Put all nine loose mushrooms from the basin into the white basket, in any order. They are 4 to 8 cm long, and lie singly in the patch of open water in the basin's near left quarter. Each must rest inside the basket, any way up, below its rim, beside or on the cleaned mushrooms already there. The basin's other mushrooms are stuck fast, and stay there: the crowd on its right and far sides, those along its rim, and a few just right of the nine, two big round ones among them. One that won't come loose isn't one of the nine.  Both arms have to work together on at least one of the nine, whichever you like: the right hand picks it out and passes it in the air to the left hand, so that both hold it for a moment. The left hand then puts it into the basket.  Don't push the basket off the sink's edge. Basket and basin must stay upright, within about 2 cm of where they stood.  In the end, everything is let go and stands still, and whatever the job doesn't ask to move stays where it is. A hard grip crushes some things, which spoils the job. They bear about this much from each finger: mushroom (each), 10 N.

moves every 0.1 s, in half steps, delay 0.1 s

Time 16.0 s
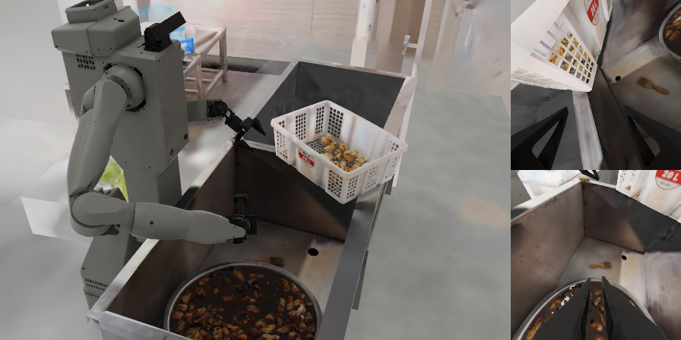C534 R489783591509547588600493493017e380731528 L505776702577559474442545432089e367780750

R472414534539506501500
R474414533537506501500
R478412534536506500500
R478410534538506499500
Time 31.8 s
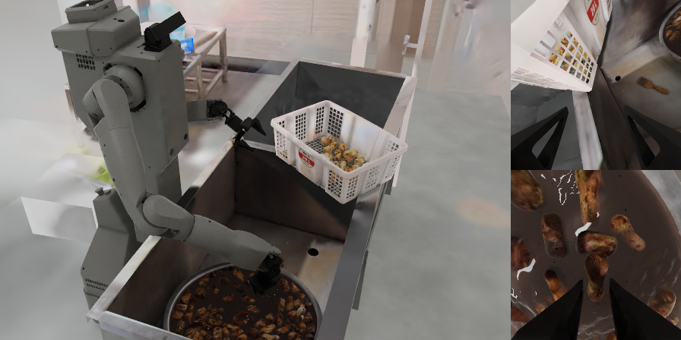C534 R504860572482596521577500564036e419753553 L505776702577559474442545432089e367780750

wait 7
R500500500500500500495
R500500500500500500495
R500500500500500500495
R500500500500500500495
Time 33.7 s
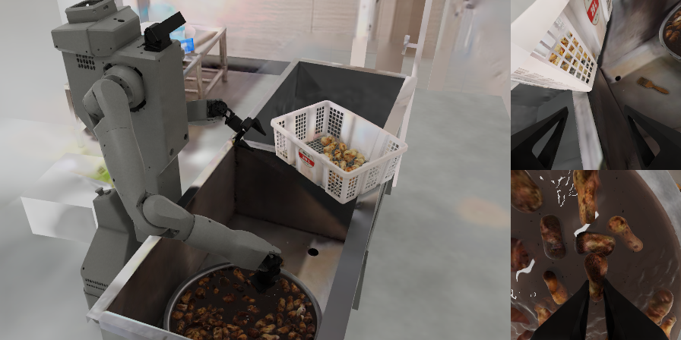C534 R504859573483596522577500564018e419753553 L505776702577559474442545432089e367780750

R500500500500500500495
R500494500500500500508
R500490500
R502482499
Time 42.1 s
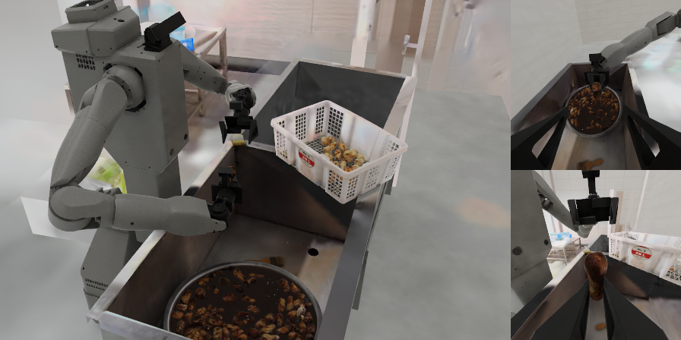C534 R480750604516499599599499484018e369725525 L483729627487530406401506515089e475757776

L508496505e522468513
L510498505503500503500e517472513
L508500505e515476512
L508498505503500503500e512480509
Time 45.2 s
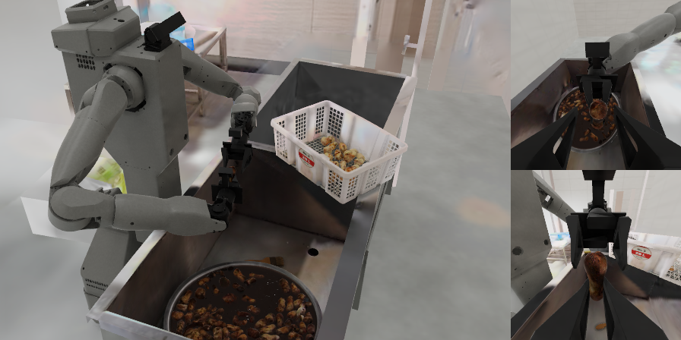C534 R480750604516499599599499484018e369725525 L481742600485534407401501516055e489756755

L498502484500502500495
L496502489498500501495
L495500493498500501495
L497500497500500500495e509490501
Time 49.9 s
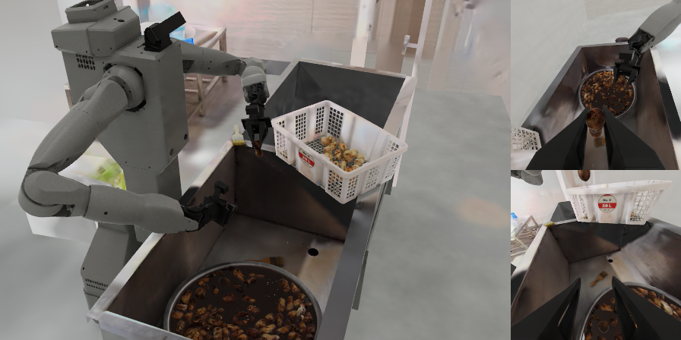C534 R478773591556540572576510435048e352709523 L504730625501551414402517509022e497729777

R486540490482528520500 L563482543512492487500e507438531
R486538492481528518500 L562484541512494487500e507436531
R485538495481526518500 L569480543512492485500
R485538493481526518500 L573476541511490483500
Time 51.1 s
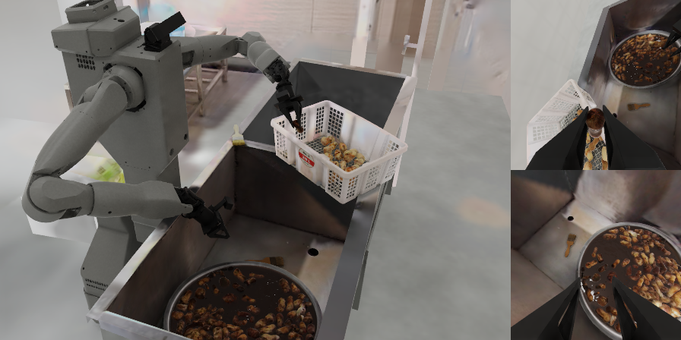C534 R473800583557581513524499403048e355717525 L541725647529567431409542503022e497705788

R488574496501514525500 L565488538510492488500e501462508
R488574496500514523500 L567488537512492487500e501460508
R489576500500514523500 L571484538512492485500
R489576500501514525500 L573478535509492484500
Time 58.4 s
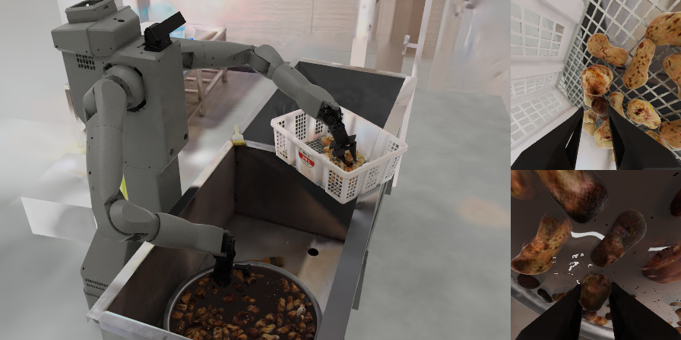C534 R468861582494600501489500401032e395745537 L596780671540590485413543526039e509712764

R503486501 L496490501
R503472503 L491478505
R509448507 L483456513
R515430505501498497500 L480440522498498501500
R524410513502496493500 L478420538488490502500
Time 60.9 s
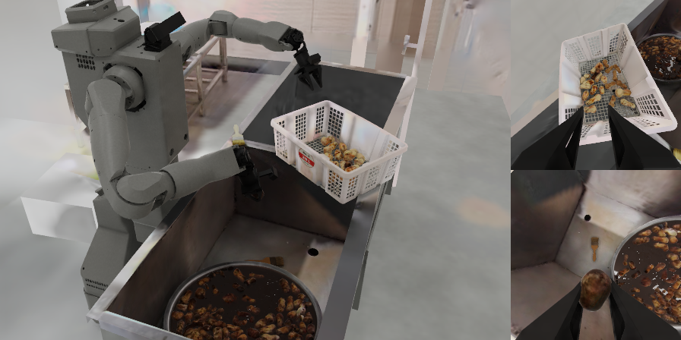C534 R501785619531593520511517402032e412719530 L562717717542569441413514453039e460692821

Re503488497 L484484549492488501500
R501498497 L484488538492492501500
R504494499 L481486530490494502500
L479486535491492503500
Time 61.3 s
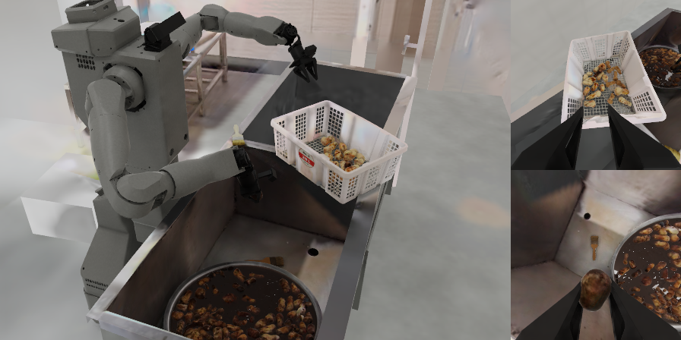C534 R501786619530593519511517402032e412718530 L558715725544566439416507447039e450687826

L491486533494492500500
L494488524494494500500
L491490521494496500500
L490492519496496500500
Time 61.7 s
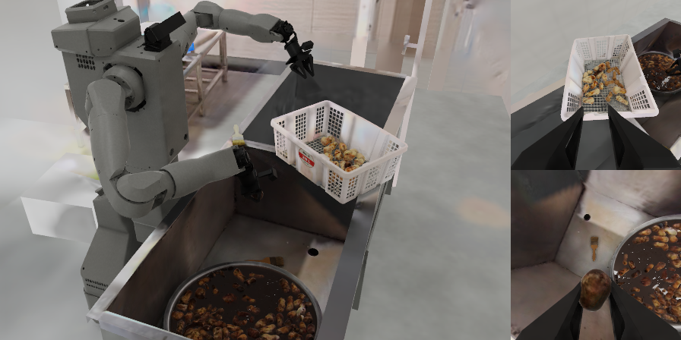C534 R501785619531593519511517402032e412718529 L556713730546563438418503443039e443684828

L492492520496496500500
L494490517496496500500
L493492515496496500500
L493494515496496500500
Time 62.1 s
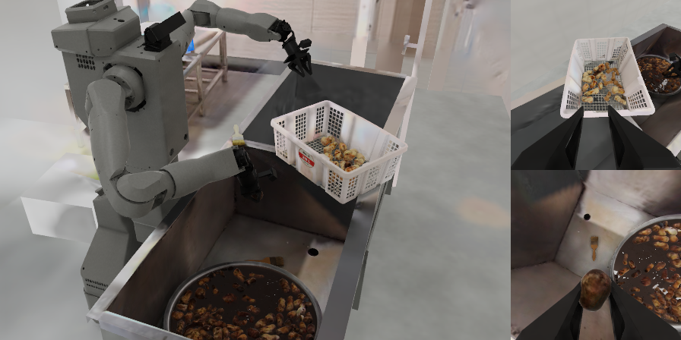C534 R501785619531593519511517402032e412718529 L555712733547562437419501441039e440683829

L497494514
L499494509
L500494504
L499496503
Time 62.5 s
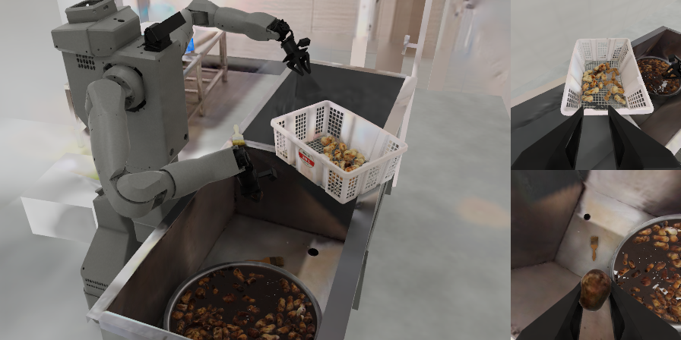C534 R501785619531593519511517402032e412718529 L554712735548561437420501440039e438682829

L501496502
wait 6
R512482515501498497500
R526462529504496492500
R541438547503494486500
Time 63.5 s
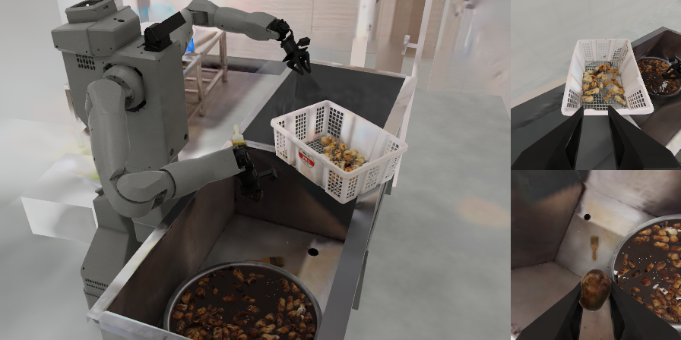C534 R502784620532593520511517402032e415717530 L554712735548561437420501440039e438682829

R553420564505494483500
R557414573506492481500
R559414574506492481500
R559418574506492481500e568468528
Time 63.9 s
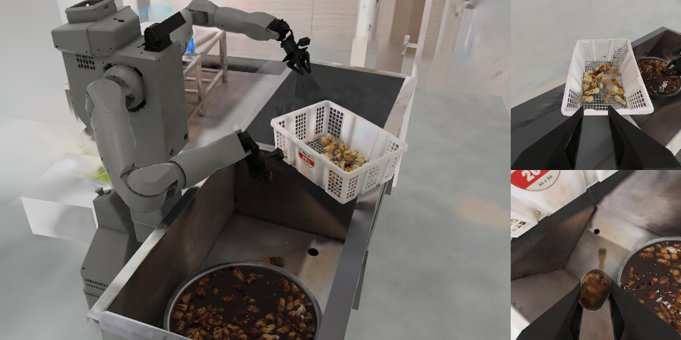C534 R512768633541587526518520404032e424714534 L554712735548561437420501440039e438682829

R562418575504492482500e571464531
R566416574501492480500
R564418576502492482500
R557430573500494487500
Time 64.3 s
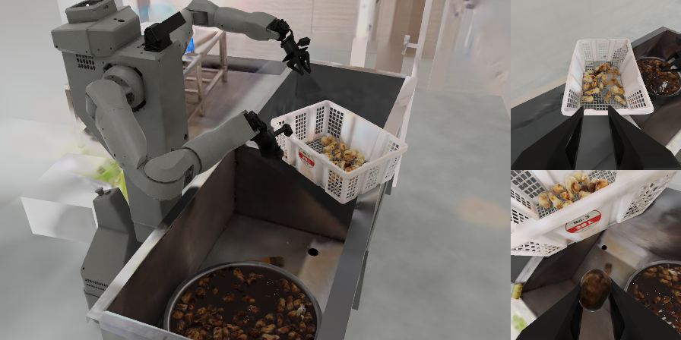C534 R524752647551581530526519405032e437709540 L554712735548561437420501440039e438682829

R555438567498496490500
R550444560497496491500e566452546
R544452556495496493500e561446544
R544454550492496495500
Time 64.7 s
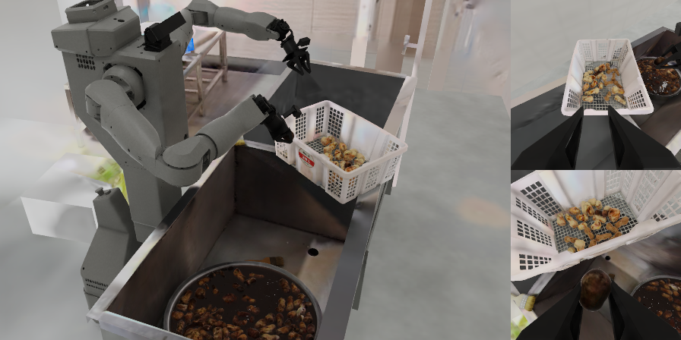C534 R534742658554579529529515405032e449703549 L554712735548561437420501440039e438682829

R545456552493496494500
R542464555493496498500
R540468558493496498500e553456557
R545470558493496498500e553452562
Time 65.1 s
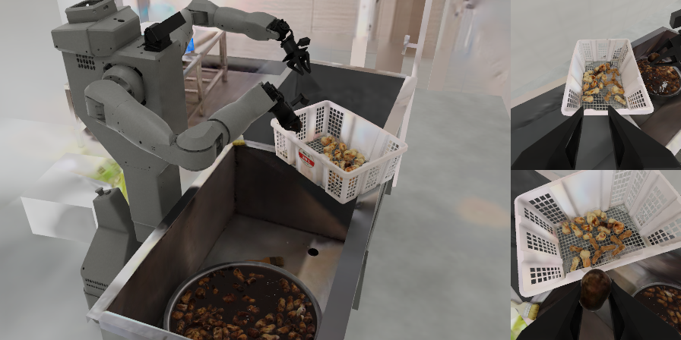C534 R542736667555579526530510405032e459696559 L554712735548561437420501440039e438682829

R547466559491496499500
R546478562492496503500
R543490565493496505500
R542506563494496507500
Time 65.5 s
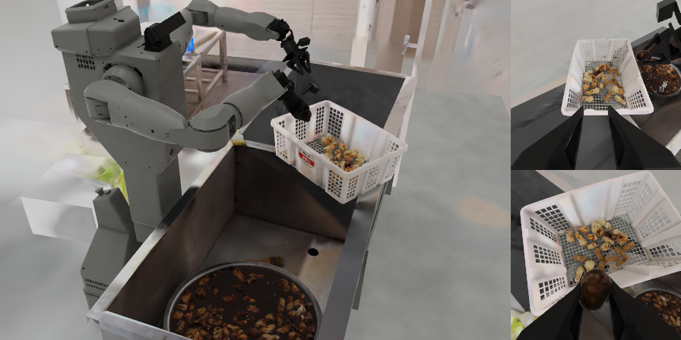C534 R551732678553581524532506406032e468689571 L554712735548561437420501440039e438682829

R544514561492496507500
R540526556492496507500e534492575
R536538553492496507500e531500572
R530546547494494507500
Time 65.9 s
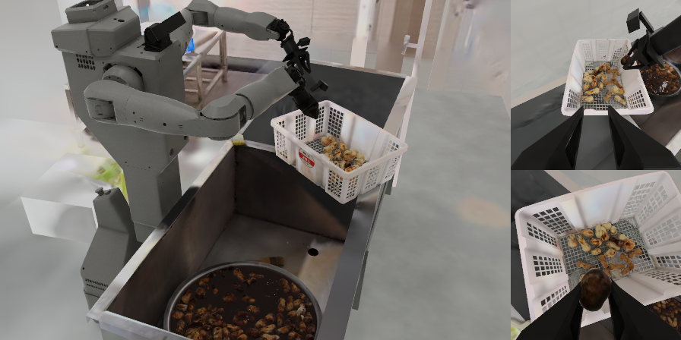C534 R560737687549585519534502406032e474689585 L554712735548561437420501440039e438682829

R526552542494494507500
R521564535492496507500
R517570530492496507500
R514568531492496507500
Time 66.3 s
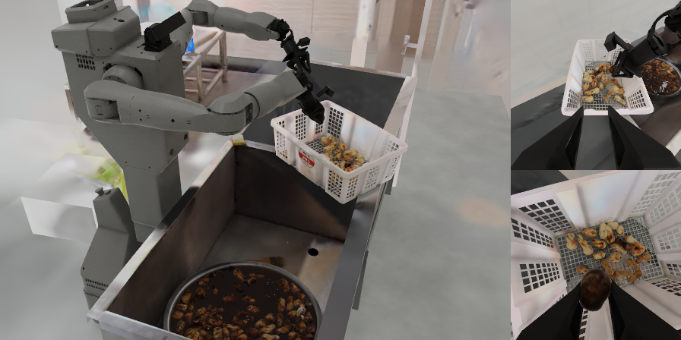C534 R565748693544588517537500407032e478693596 L554712735548561437420501440039e438682829

R512568526492496507500e508554550
R511570524494496507500e505560547
R504578522495496510500
R504578516493496509500
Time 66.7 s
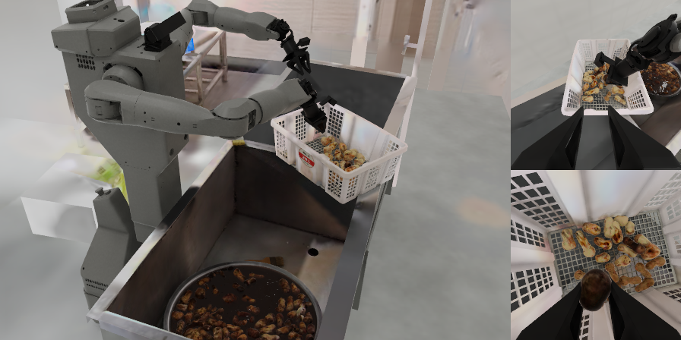C534 R567762696539591514539497408032e479702604 L554712735548561437420501440039e438682829

R506568517494496507500
R503538514e497536527
R502536512e495538521
R500540513501498504500
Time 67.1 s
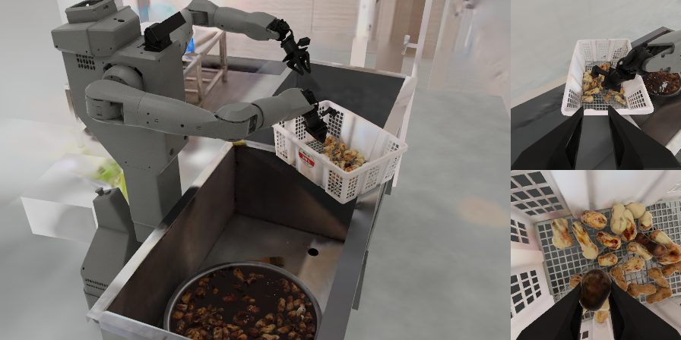C534 R569771699537592513541496409032e479708610 L554712735548561437420501440039e438682829

R501548504
R498532505497498503500
R499522509
R501518508
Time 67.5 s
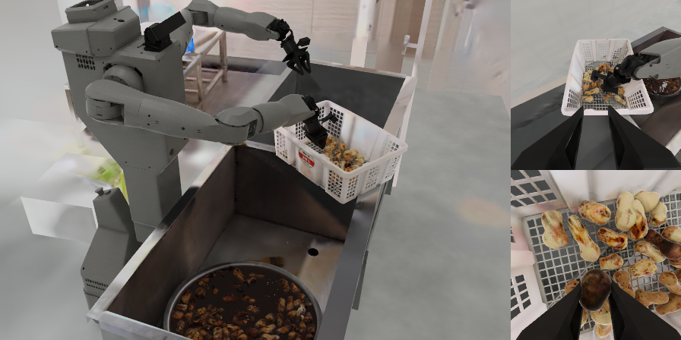C534 R569779698535593512542496409032e478712613 L554712735548561437420501440039e438682829

R502518506e496522512
R500518504e495522510
R496522506
R498518505
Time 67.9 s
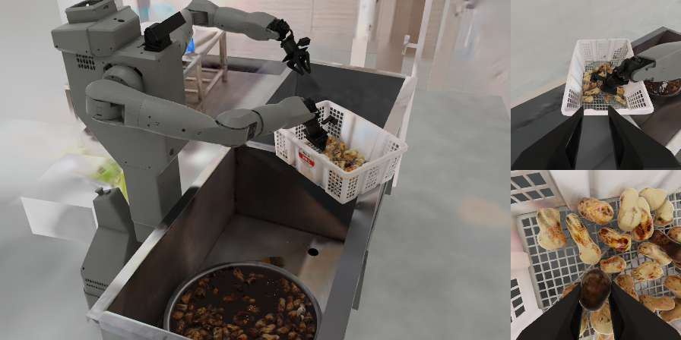C534 R569782699535593512542496409032e478714614 L554712735548561437420501440039e438682829

R502514506
R502510506
R500506504
R498504505
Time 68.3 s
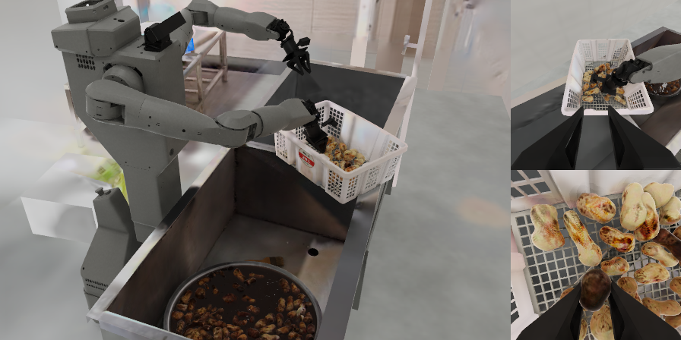C534 R570784699535593511542495409032e478715615 L554712735548561437420501440039e438682829

R500502504
hold
R500502504
hold
hold
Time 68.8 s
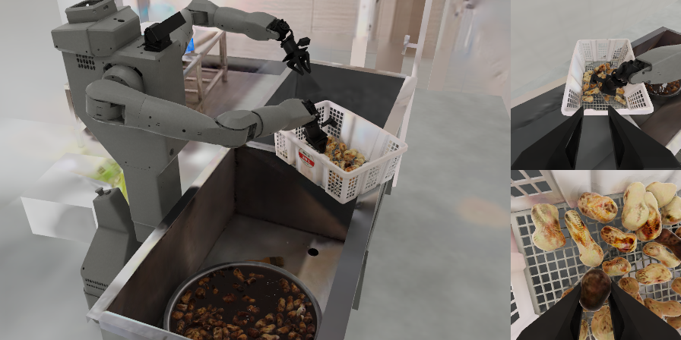C534 R569784699535593512542495410032e478715615 L554712735548561437420501440039e438682829

hold
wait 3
R500498500500500500513
R500500500500500500513
R500500500500500500508
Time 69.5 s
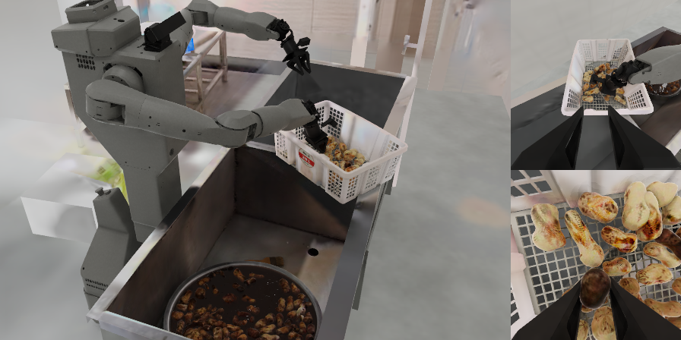C534 R570784699535593511542495409042e478715615 L554712735548561437420501440039e438682829

hold
hold
hold
R499486498
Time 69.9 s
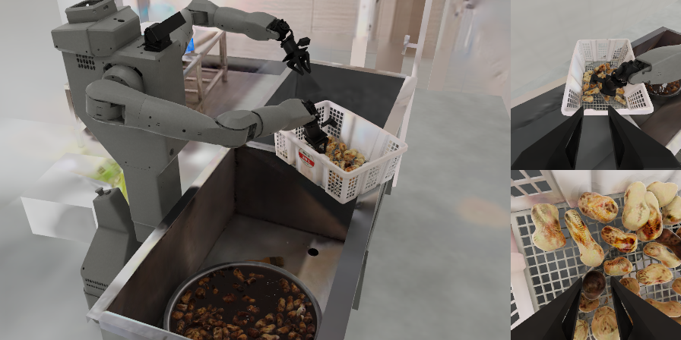C534 R569784699535593512542495410043e478715615 L554712735548561437420501440039e438682829

R499472498
R497448497
R500424494501500497500
R501400485504500492500
R499388479507498489500
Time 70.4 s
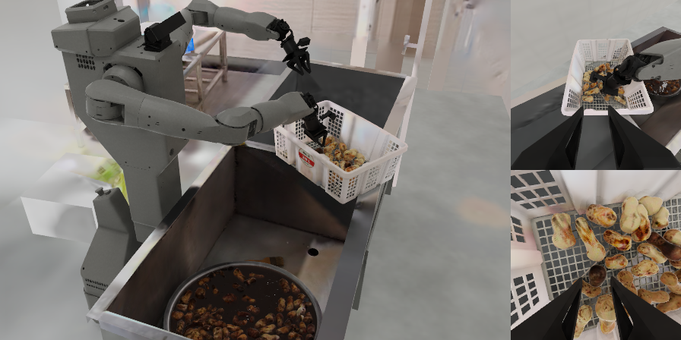C534 R568771700536592512543495410043e479710611 L554712735548561437420501440039e438682829

R495380474508498486500
R495378468507500485500e497422429
R486380462507500485500e493414424
R486374456506498483500
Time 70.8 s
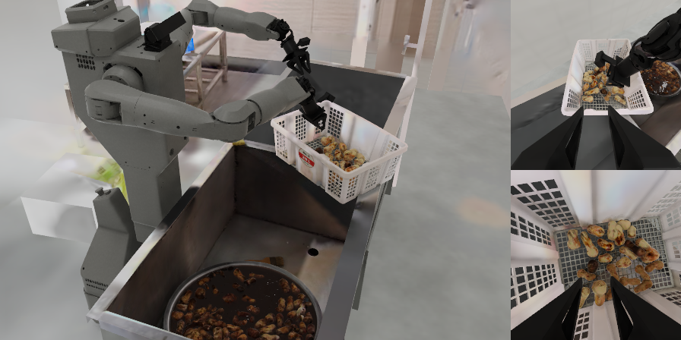C534 R565749696544588518544496410043e478699598 L554712735548561437420501440039e438682829

R475384443507498485500
R470396430507500485500
R464436426507500489500e463442405
R467466427505500492500e460450415
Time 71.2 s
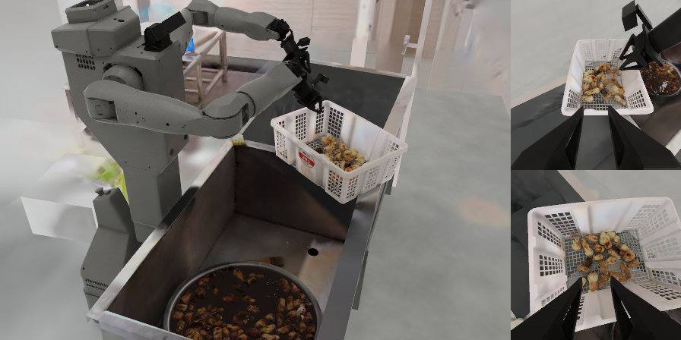C534 R559729686553581523545496411043e473688582 L554712735548561437420501440039e438682829

R465484428502500495500
R463490435506500493500
R463512435505498496500
R463526433
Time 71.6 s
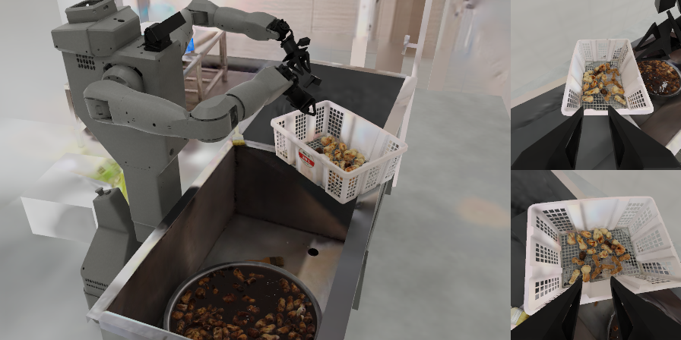C534 R552727674556579527546497411043e465684568 L554712735548561437420501440039e438682829

R465534434504500500500
R463536441505498502500
R465542440
R468544442503500503500
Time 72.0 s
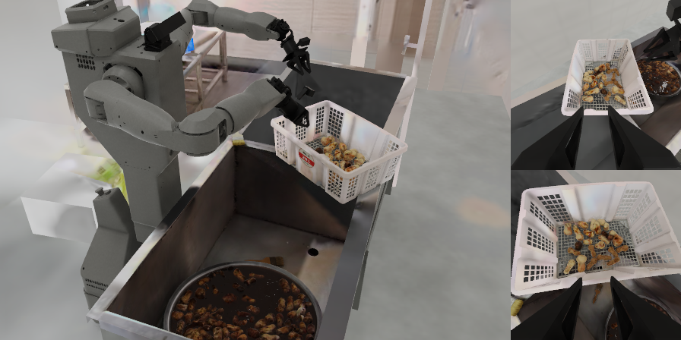C534 R545734663555578529547499412043e457689556 L554712735548561437420501440039e438682829

R467544444
R467546444501500504500
R467548446500498506500
R468548448500500506500e456538463
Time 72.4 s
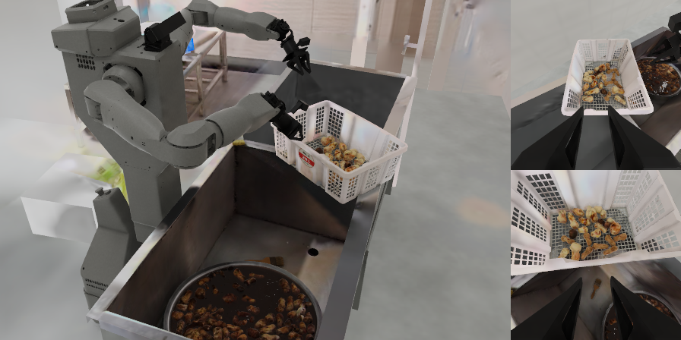C534 R539743653553579531549502413043e449694548 L554712735548561437420501440039e438682829

R468548448498500505500e458540466
R464554449496500508500
R467554450496500508500
R471548451496500506500
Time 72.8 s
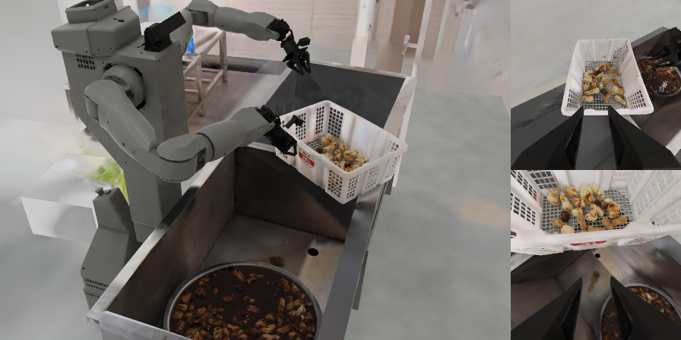C534 R533754644549582529549502413043e441699542 L554712735548561437420501440039e438682829

R471548451496500506500
R467552450496500506500e457534475
R465554451496500508500e455538476
R464558454499500509500
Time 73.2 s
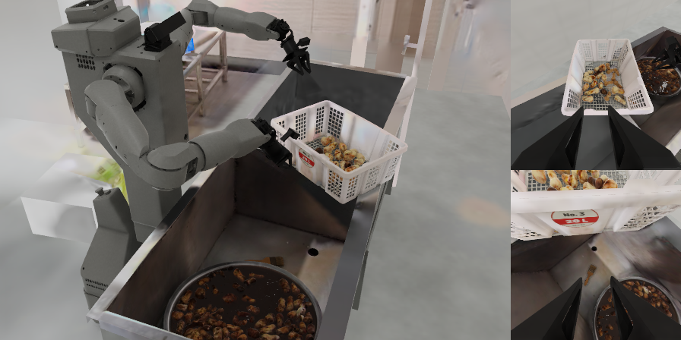C534 R527763635546585527550501413043e434703537 L554712735548561437420501440039e438682829

R468554454498500507500
R472550453496500506500
R472552453496500506500
R470554453496500506500e458534484
